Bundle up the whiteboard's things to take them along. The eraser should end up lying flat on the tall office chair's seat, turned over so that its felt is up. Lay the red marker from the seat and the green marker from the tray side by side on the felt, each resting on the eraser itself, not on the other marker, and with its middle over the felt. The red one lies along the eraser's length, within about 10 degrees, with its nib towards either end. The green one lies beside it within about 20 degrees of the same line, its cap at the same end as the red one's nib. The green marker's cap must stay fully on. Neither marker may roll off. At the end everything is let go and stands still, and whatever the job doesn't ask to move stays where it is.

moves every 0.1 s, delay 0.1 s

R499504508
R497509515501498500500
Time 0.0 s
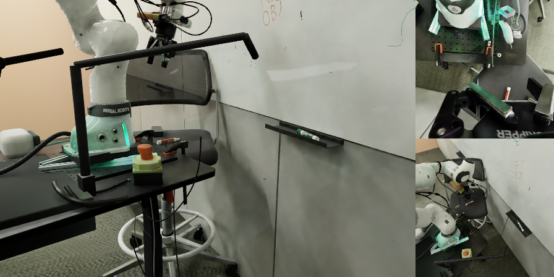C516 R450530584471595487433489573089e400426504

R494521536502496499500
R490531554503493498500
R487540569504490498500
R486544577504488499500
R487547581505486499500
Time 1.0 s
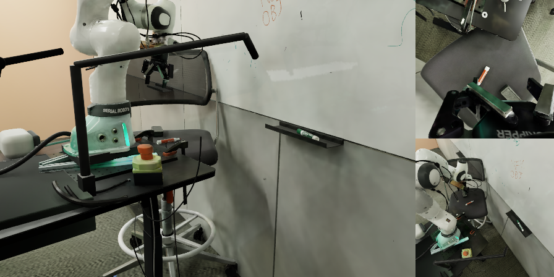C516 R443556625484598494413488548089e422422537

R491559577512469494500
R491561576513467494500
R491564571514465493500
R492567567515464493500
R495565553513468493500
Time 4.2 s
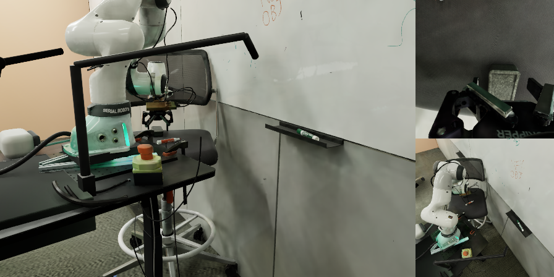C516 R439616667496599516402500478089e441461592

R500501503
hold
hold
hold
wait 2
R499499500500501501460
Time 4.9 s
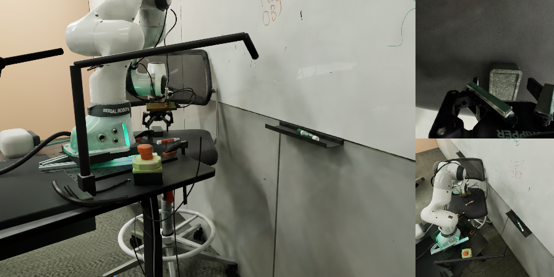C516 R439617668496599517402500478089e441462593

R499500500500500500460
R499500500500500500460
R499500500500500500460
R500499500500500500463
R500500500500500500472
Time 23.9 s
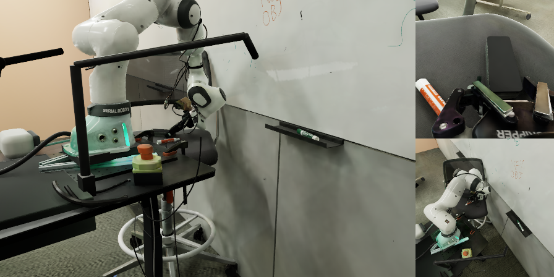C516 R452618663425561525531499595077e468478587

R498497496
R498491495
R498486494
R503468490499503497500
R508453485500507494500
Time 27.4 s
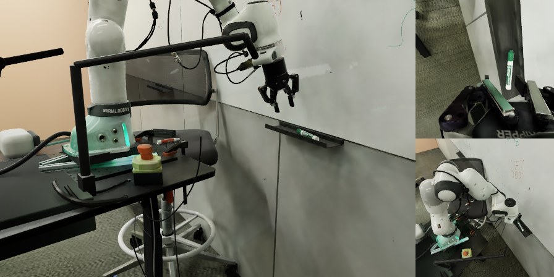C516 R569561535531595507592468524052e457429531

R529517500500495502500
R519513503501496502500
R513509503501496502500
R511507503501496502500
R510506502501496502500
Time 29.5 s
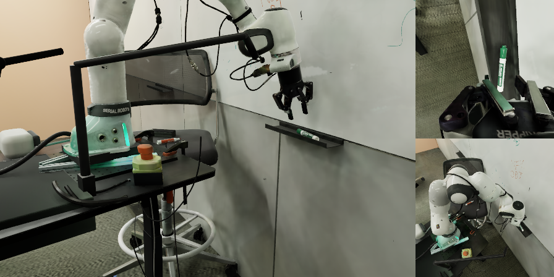C516 R577566535528596508592470527049e467435532

R518518501500500500477
R528530502500501500486
R530538503500501500495
R528542502
R523537502
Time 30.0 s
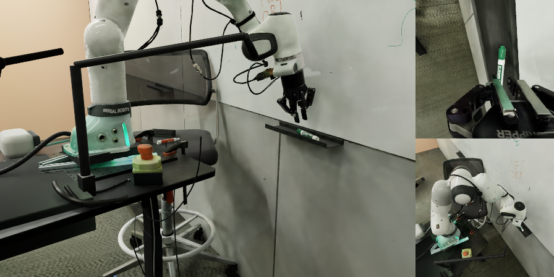C516 R580571536527596508592471527026e471438533

R520530501
R517522500
R515517500500500497500
R513514499500500497500
R512513499501500497500
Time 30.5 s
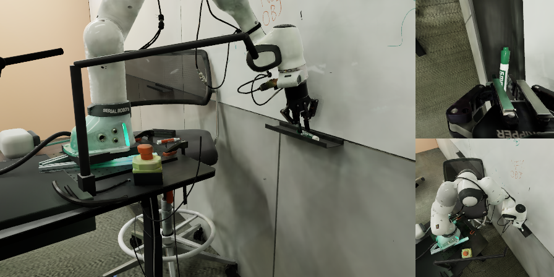C516 R583579536526596508592472527026e477443534

R511512499
R510512499
R510512499
R510512499
R509512499
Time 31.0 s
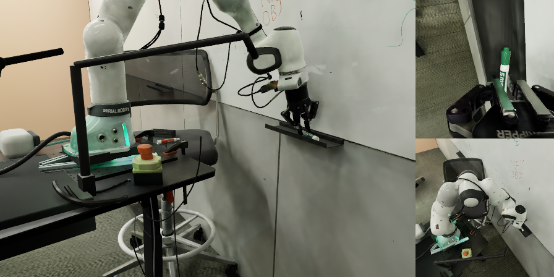C516 R583580537527596509592472527026e478444533

R509511498
R508511498
R508510498
R508510498
R507509498
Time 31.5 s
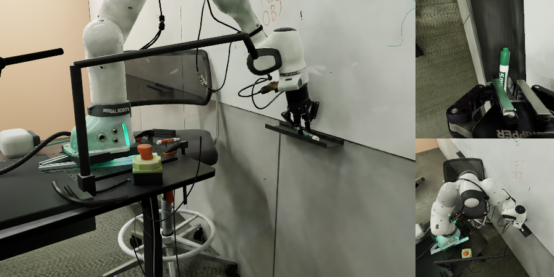C516 R584581537528596509592471526026e479445533

R505507498
R503504499
R500500500
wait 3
R500501500
hold
R500502500500500500475
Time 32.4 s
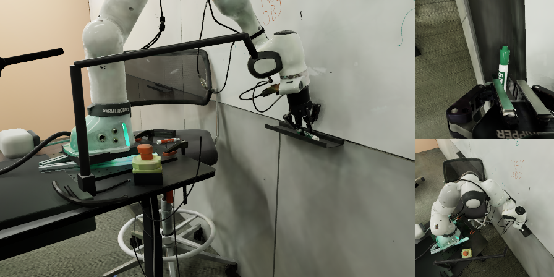C516 R585583536529595509592470526026e481447533

R500502500500500500475
R499501500500500500478
R499501501500500500484
R499501501500500500484
R499501501500500500484
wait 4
R498493500
R497485500
R484468503498493500490
R472452507496487500490
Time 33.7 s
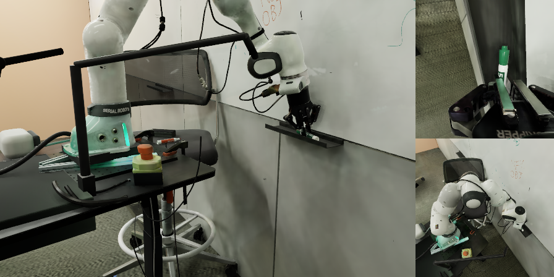C516 R586583536529595509591469527017e480446533

R448447521488468502490
R427448532482451504490
R409459545479441506490
R399469551478437507490
R397479554479437508490
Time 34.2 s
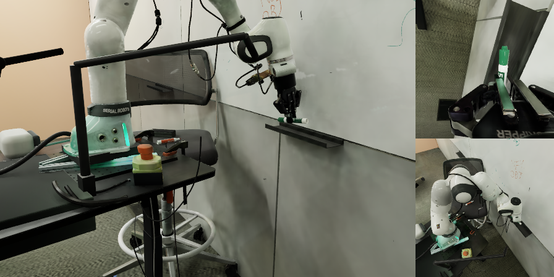C516 R571572548524597506567479572017e468436535

R399485553480438508490
R404490553482440508490
R408492553484441509490
R412494554486443509490
R416495555487443509490
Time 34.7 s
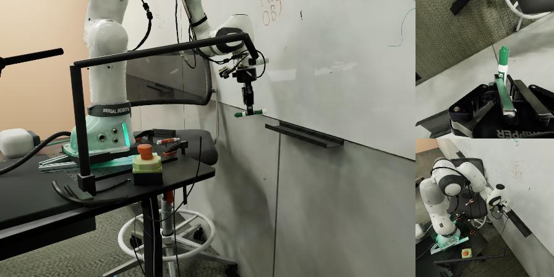C516 R537572574512599498494502600017e453428539

R420497555488444509490
R422498555489445509490
R426500555491445509490
R429502556492445509490
R432506558493445509490
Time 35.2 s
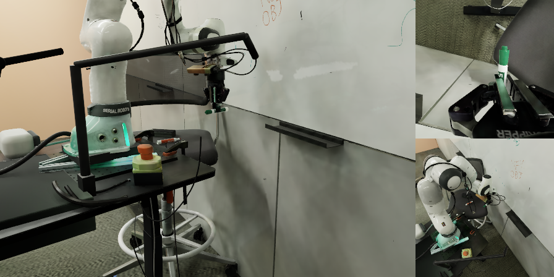C516 R506575601502600492428507569017e447428546

R436510561493446510490
R439513565494446511490
R441516568495445511490
R444519571497443510490
R445522572498442509490
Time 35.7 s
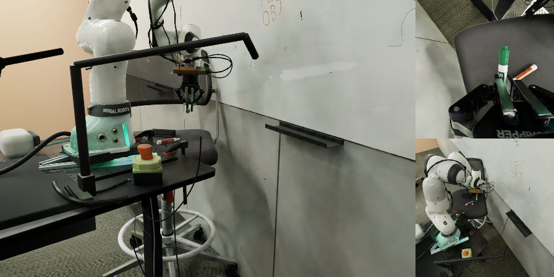C516 R478580626495599488400496504017e448432557

R448525572499439508490
R450528573500437508490
R458531568500437507490
R464534564500438506490
R478533551500447505490
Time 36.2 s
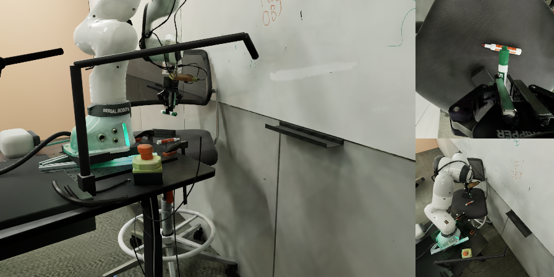C516 R453589653492599487429485431017e453445573

R488531540500454504490
R500526526499468501490
R507521516499479499490
R510519508498489497490
R510518504498494496490
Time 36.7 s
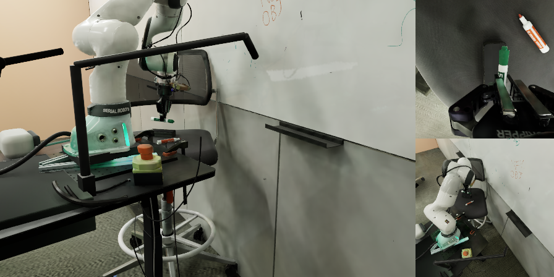C516 R445600665490599486469483406017e457459583

R510517502498496495490
R511517501498497494490
R512515501499497494490
R512513502499498494490
R512510503500498494490
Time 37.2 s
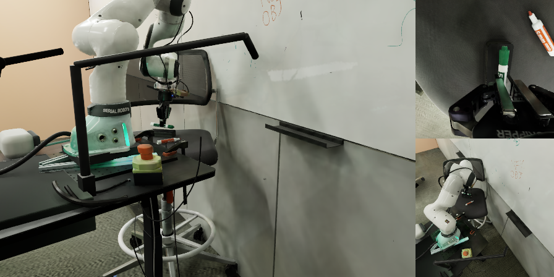C516 R445607665489598484472482406017e459464586

R513508503500498493490
R513507503500498493490
R512507503500498493490
R512506503500499494490
R512507502500499494490
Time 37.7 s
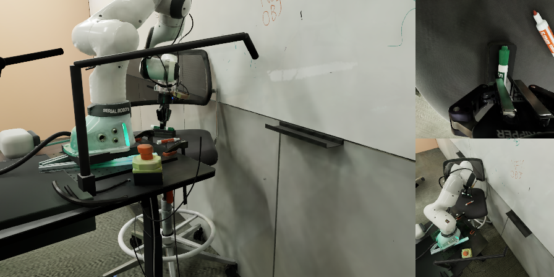C516 R445610665490598484472481406017e459466587

R512506502500499494490
R511506501500499494490
R511505501500499494490
R511505501500499494490
R511505501500499494490
R511505501500499494490
R510505500500499495490
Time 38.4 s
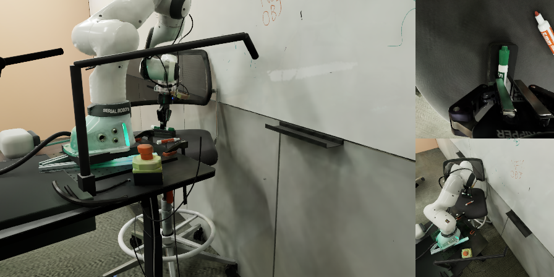C516 R445610666491598484473482405017e459467588

R509504500500500496490
R509503499500501496490
R509503499500501497490
R509503499500501497490
R509503499500501497490
R509503499500501497490
R509503499500501497490
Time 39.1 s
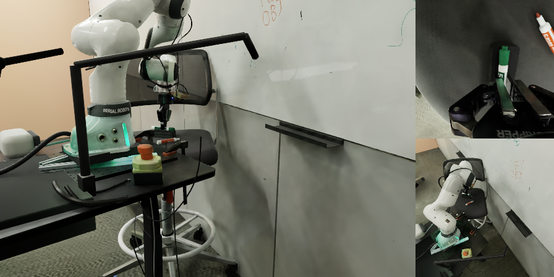C516 R446610666493598484473482405017e458467588

R507503498
R506503498
R506503498
R506503498
R506503498
R506503498
R506503498
R506503498
R506503498
R506503498
R506503498
R506503498500501498514
R505503498500501498514
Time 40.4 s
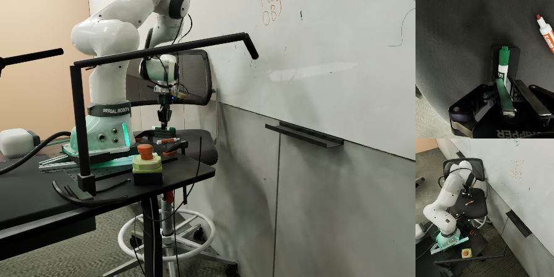C516 R446611666493598484473483405017e458467588

R505503498500500498514
R503501498500501498506
R502499498
R501499498
R501499498
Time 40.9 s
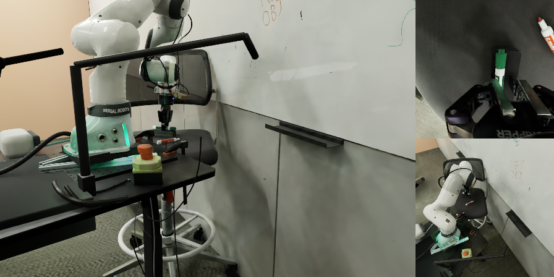C516 R447612666495599484473483405031e458467589

R501499498
R501499498
R501499498
R501499498
R501494498
R501489498
R501475496500495500500
R500462494501491500500
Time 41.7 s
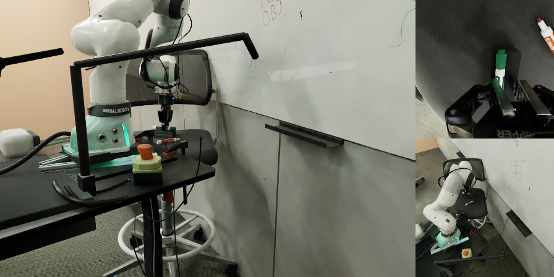C516 R448611667496599484472484405031e457466588

R498456483504475500518
R496453472506462500518
R492463451508453502515
R490475434510450503506
R489487420509456504500
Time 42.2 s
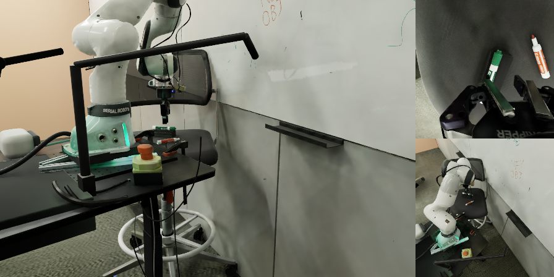C516 R449602662502600490506490401049e457457582

R488494413507463504500
R488496421505473504500
R489495433504480503500
R493493454503486501500
R495491469503490500500
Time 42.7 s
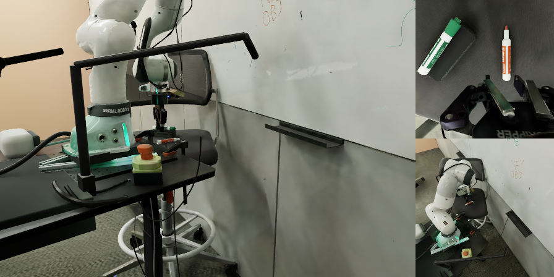C516 R446605634500600497542498409049e459447571

R497489485503494500500
R498488495502496500500
R499488500502497500500
R499489502502497500500
R499489502502497500500
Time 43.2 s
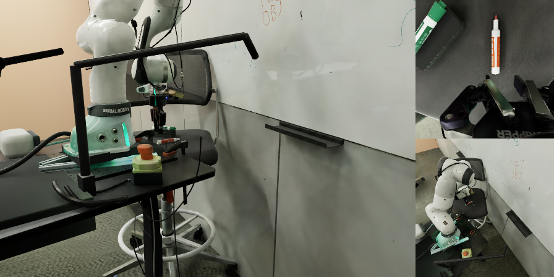C516 R445605628500600498546498411049e458444569

R498490501502497500500
R499491501502497500500
R499493500
R499495500
hold
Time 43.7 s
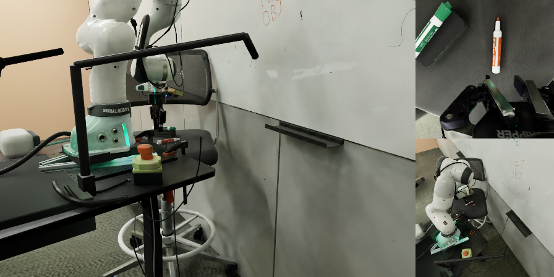C516 R445602628500600500548500412049e457443568

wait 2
R499502501
R499502501
R498502501
R498502501
R499502501
R499502501
R499502501
R499507502499500501488
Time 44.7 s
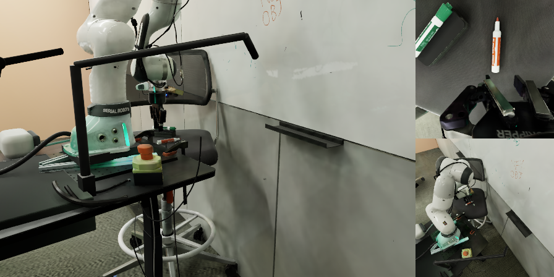C516 R445602628500600500548500412049e457442567

R499511504499500501488
R500523506499499500491
R502533509
R503537509
R503537509
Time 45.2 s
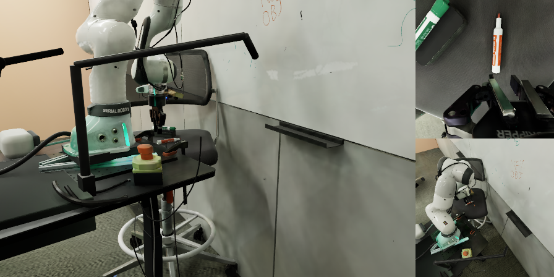C516 R444606628499600499549500413036e458445570

R503533508
R503529508
R504524508
R504520508
R505514507
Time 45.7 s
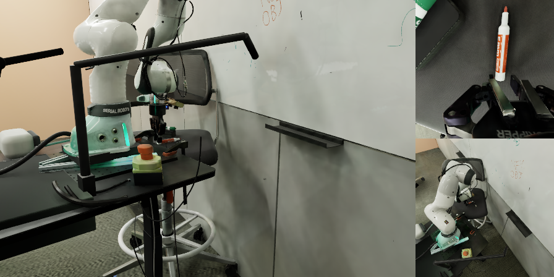C516 R444616628498600498550500413036e460453576

R505510507
R505507506
R505505505
R505505505
R505504504
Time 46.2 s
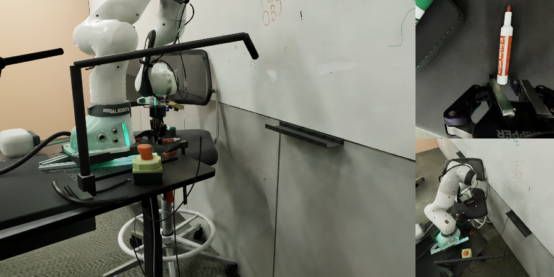C516 R444617629498600499550500413036e460455578

R503504504
R502503503
R501502502
hold
hold
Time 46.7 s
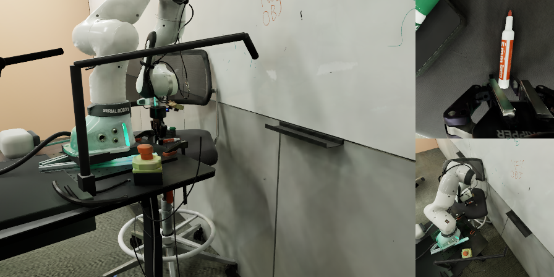C516 R445619630500600499549499413036e459455579

hold
R500500499500500501464
R500500499500500501464
R500499500500500501467
R498499502501500501477
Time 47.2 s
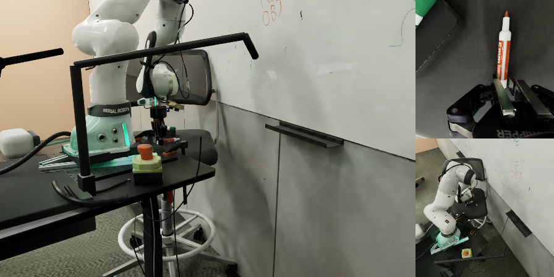C516 R446618629501600499549499413021e459455579

R497499502501500501482
R497499501501500501483
R498499500500500501483
hold
hold
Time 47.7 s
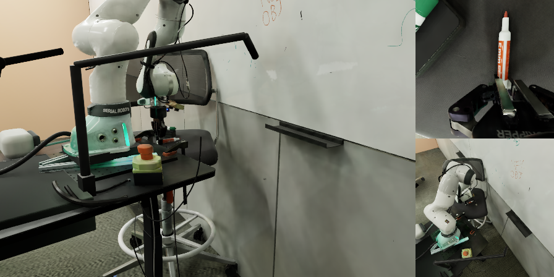C516 R445618630500600500549500413018e459455579

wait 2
R498492500
R498484501
R495466509500504500490
R493450516499509500490
R487445529498520498490
R481446537497529498490
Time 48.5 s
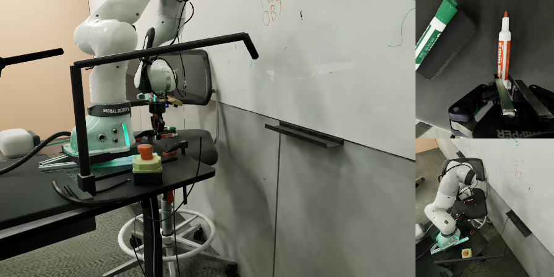C516 R442612636497600502542503409018e460453577

R475460545497537497490
R471473552497542498490
R470490554496542498490
R470502554496541499490
R477515545496531499490
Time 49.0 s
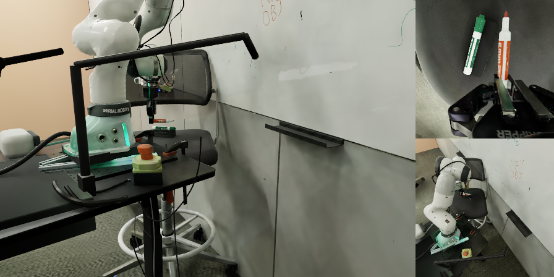C516 R432599656499600502496502400018e451449578

R483525536497522499490
R491527522497513499490
R497525512497508500490
R500516506497504499490
R502508503497503499490
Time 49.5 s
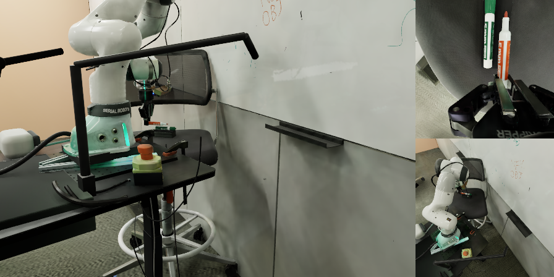C516 R426605667499600502474501404018e447456587

R502503501498502499490
R501500500
hold
R500500498
R500500498
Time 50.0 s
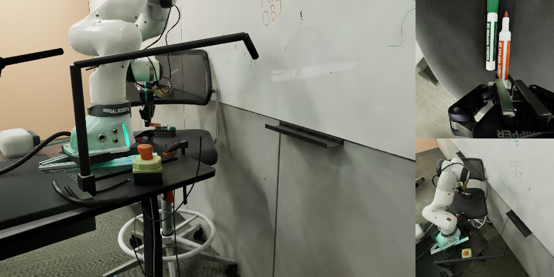C516 R427607668498600501472501404018e447458588

hold
hold
hold
R501499499
R501499499
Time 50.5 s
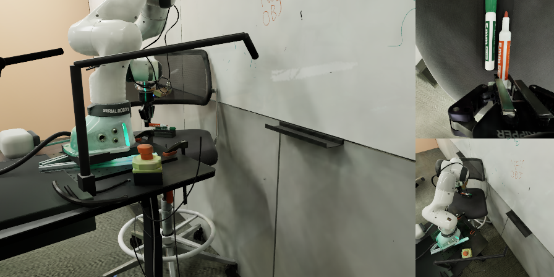C516 R426607668499600500472499404018e446458589

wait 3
R500503499500501500490
R499507498500502500490
R499511498
R498514499
R497514500
R497514502
R497512504
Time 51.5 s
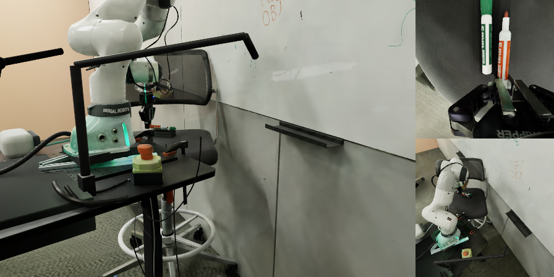C516 R427609666500600498470498405018e446459589

R498510505
R498508506
R498507506
R497506506
R497506506
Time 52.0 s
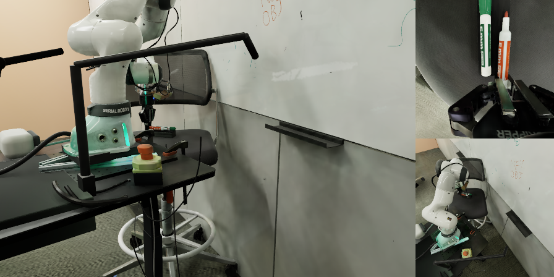C516 R427610666500600498470498405018e446460590

R498506505
R499504503
R500503502
hold
hold
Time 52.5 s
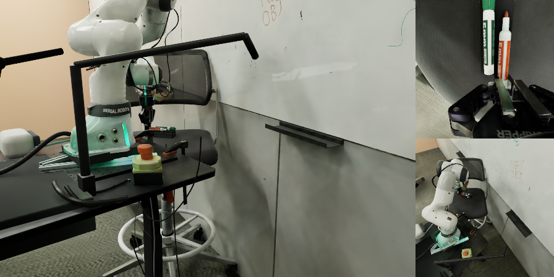C516 R426612667499600499470499405018e446461591

hold
hold
hold
R500500500500500500514
R500500500500500500513
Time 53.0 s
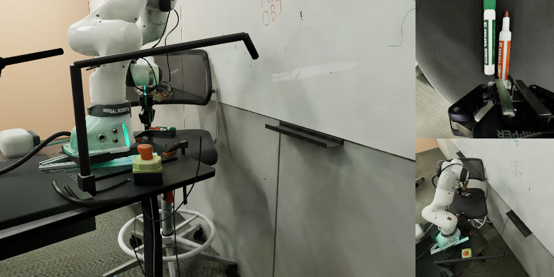C516 R426612667499600500470499405018e446462591

R500500500500500500513
R500499500500500499505
hold
R501498499
R501498499
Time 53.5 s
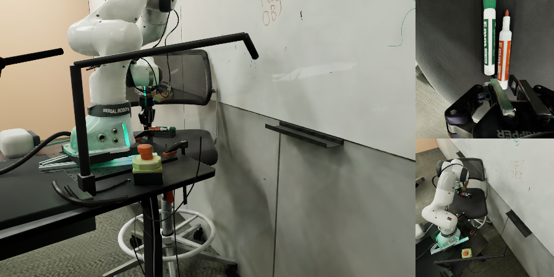C516 R426612667499600500470500405031e446462591

R501498499
R501498499
R501498499
R501498499
R501493499
R501489499
R501475498
R501464497
R499449492
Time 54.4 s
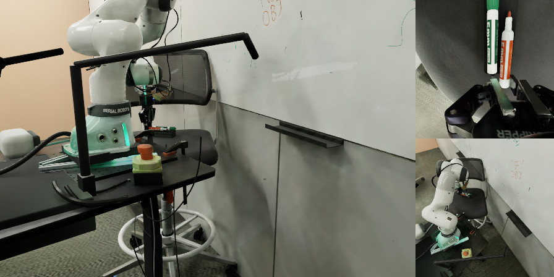C516 R427610669500600501470501405031e445460590

R498439484
R499445479497500502500
R500455475497499502500
R500473476496499502500
R499486478496498502500
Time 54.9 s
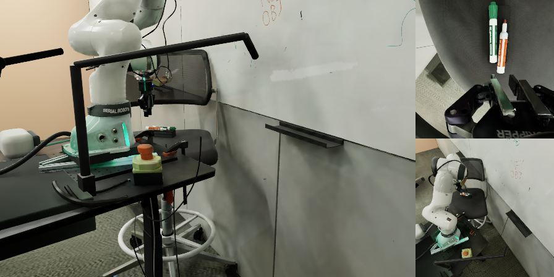C516 R427593670502600503468503405031e444450583

R497494482496498503500
R496497485497498503500
R496497487497498503500
R497496488497498503500
R498496490498498503500
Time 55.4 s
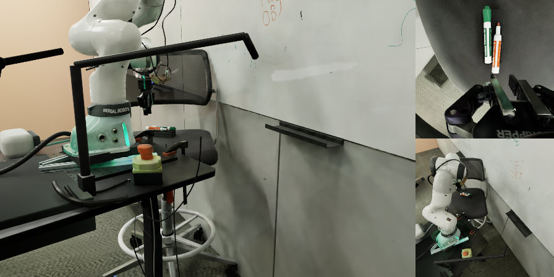C516 R427592667501600501468501405031e444448581

R500496494
R500497496
R500498498
hold
hold
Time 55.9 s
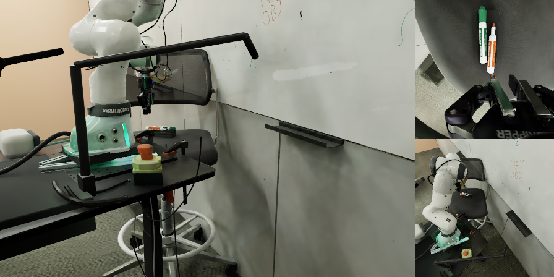C516 R427590664499600500470499405031e445447579

hold
hold
hold
hold
hold
